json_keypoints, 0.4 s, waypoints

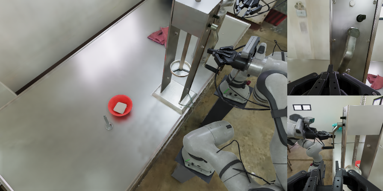R 168 -254 624, 7 96 -28, 100 -7 0, 30. L 191 37 594, 99 -4 -16, -4 -100 0, 0. Camera 86 706 1198, 31 -42 -85, -81 -58 -1
{"right": {"points": [160.0, -368.6, 658.2, 143.5, -251.9, 624.3, 193.3, -255.6, 624.2]}, "left": {"points": [72.4, 41.8, 613.3, 190.4, 27.5, 594.2, 191.1, 47.5, 594.1]}}

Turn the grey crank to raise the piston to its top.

{"right": {"points": [160.1, -368.6, 658.2, 143.4, -252.0, 624.3, 193.4, -255.6, 624.3]}, "left": {"points": [70.7, -18.8, 596.0, 188.2, -34.1, 574.9, 189.1, -14.1, 574.9]}}
